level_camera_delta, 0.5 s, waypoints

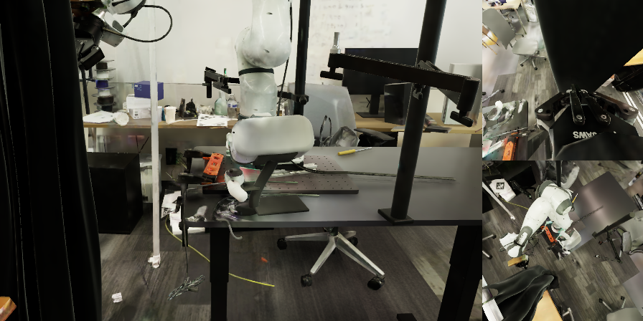R -395 100 894, -10 66 -74, -99 0 14, 0. Camera 435, 0 32 95, 100 0 0

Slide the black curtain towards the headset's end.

R502506495501501500501
